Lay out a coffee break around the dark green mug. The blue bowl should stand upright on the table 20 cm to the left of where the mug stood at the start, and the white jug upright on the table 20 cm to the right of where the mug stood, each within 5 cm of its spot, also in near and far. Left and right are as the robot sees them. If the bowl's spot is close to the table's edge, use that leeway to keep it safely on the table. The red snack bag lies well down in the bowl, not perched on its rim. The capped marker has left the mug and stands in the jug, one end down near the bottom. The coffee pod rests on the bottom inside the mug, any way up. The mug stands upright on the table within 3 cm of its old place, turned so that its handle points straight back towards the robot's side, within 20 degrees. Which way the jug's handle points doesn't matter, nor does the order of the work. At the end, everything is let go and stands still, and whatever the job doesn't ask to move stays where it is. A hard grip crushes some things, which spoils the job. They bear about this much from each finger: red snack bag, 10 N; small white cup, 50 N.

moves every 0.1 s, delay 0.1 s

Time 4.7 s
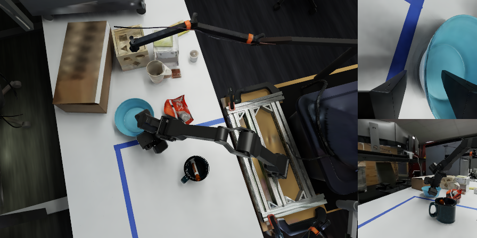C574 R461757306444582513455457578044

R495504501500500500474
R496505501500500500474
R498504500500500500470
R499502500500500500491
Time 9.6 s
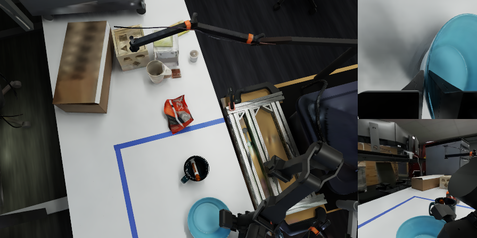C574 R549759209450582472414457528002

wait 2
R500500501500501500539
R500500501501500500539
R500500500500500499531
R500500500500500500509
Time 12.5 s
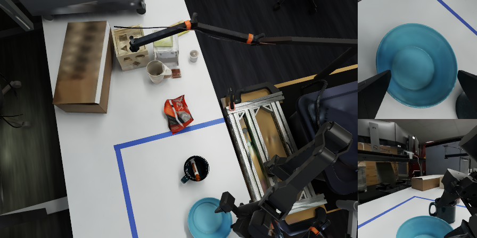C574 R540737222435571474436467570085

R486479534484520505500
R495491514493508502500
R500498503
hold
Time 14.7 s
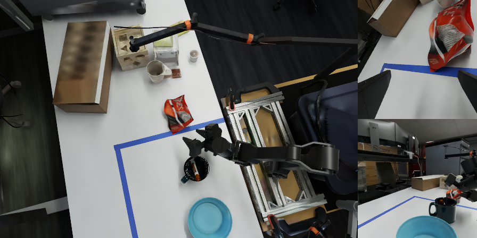C574 R512742304425546548566561544085

R508505524495510506500
R503502510498504503500
hold
hold
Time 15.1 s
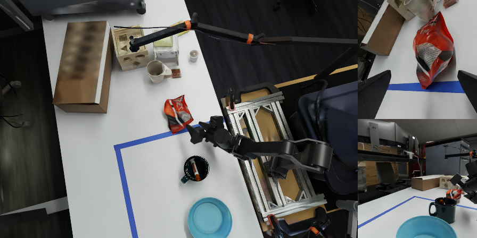C574 R515744312429544555566568531085

hold
hold
R496507507500499496500
R490523520498496490500
R490529524497495489500
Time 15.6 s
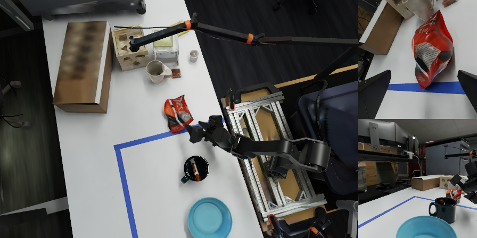C574 R514746314430547554568566531085

R495517513498497494500
R499505502
hold
hold
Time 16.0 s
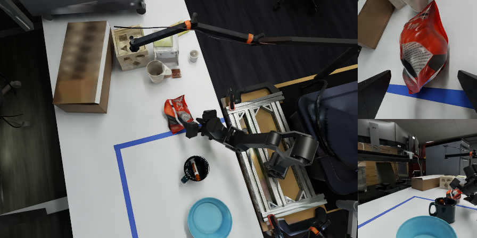C574 R512752319432553550572562532085

hold
R496503503
R492506506
R489507508
R489507508
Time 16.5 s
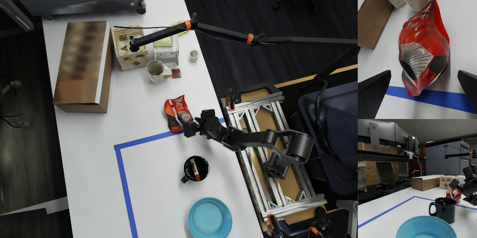C574 R510754320432553550572561532085

R493504506
R493503505
R492505505
R491506506
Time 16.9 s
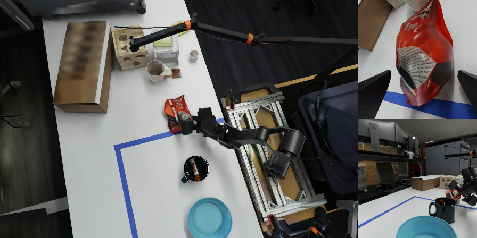C574 R507756323432554551572562532085

R492505506
R495503504
R496502503501500500496
R495502503
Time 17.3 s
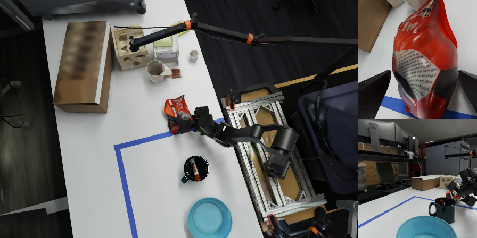C574 R505758325432553551572562532085

R496501502500500500495
hold
R500500500500500500495
hold
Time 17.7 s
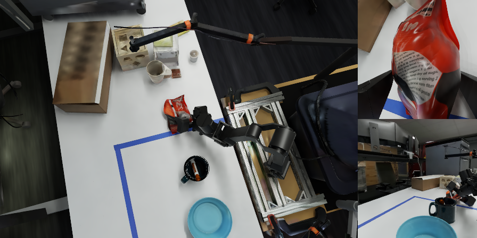C574 R504758325432553551572561532078

hold
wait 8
R500500499500500500495
R500500500500500500495
R500500500500500500495
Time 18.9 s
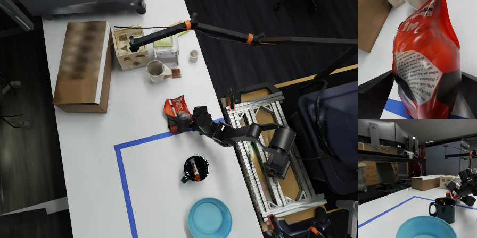C574 R504758325432553551572561532075

R501500500500500500495
R500500499500500500495
R500501500500500500495
R500501500500500500509
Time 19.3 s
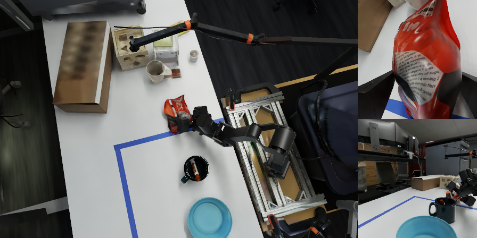C574 R504758325432553551572562532073

hold
hold
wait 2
R500494500
R500488500
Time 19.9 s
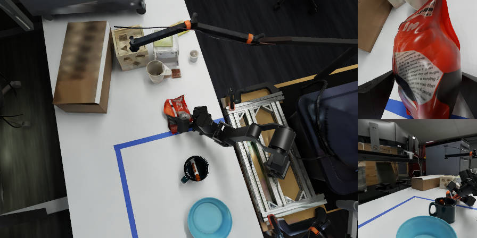C574 R504758325432553551572561532074

R500484500
R499482500
R499482500
R499489501
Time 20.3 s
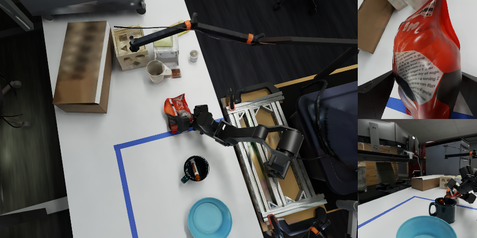C574 R504753325432554551572561532074

R499494501
R499497501
R499498501
R499497501
R499498500
hold
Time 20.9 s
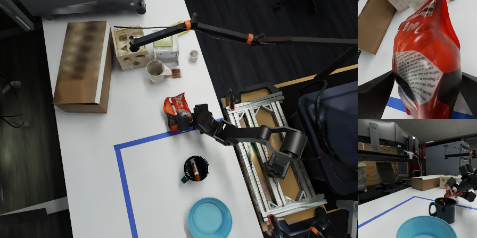C574 R504751325432554551572561532074

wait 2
R498497494499499500500
R492490476497496502500
R487481452494492503500
R487474431491488503500
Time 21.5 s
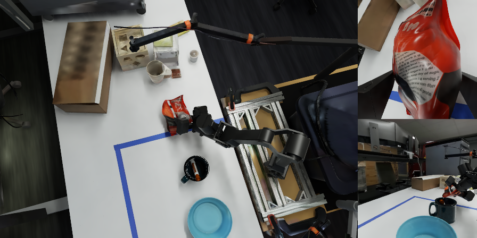C574 R502748319430554547570563533074

R493470415488486503500
R504469406487484502500
R516470405486484501500
R526472411486485500500
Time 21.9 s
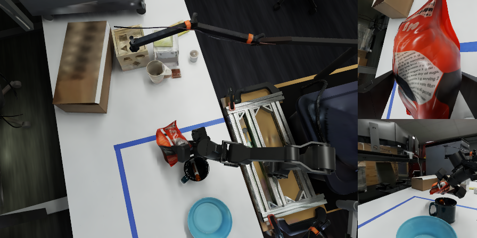C574 R500736285421556523561571535074

R533477423487486499500
R535482439489488499500
R531489456492490498500
R519494474495494499500
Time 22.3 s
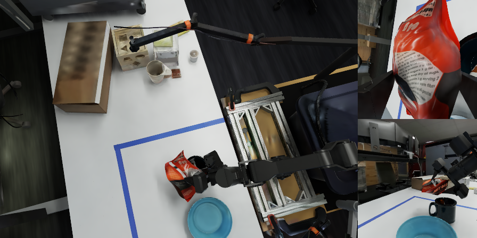C574 R513727256419559500555576533074

R508498491
R502499498
hold
hold
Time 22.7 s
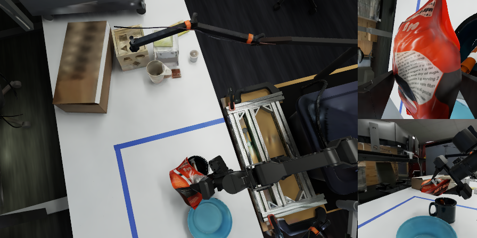C574 R516726252419559495555577533074

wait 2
R503503487497496497500
R512509455490488490500
R528514421482479481500
R546517407479475474500
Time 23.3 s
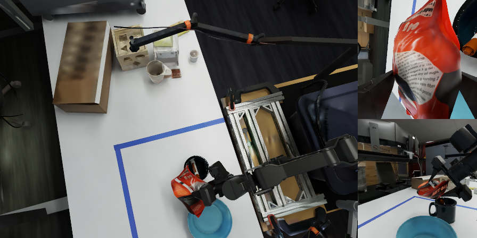C574 R519728241426565482558575532074

R554515419483477473500
R542508448490485480500
R519504479496494491500
R504501496
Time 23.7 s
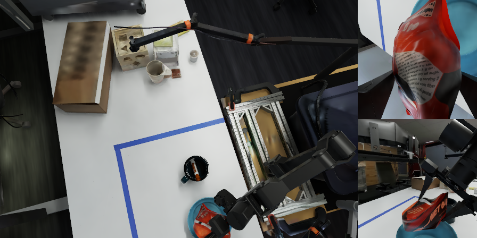C574 R537732214457577452571561534074

hold
hold
hold
R499506500
R498518499
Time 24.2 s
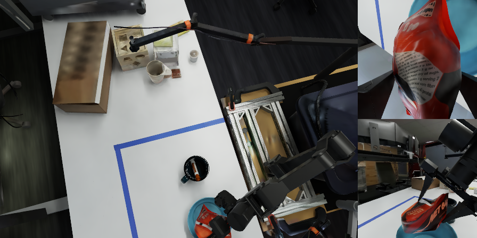C574 R537733214457577452571561534074

R498531499
R499538500
R501535501
R502524502
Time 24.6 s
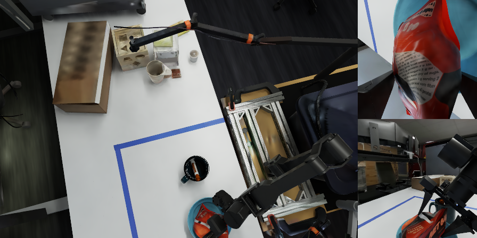C574 R537745214457577452571561534074

R502511501
R500503500
hold
hold
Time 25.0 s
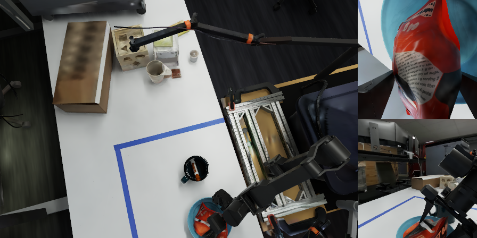C574 R537749214457577452571561534074

hold
R500500500501500500514
R500500500501500500513
R500500500500500500506
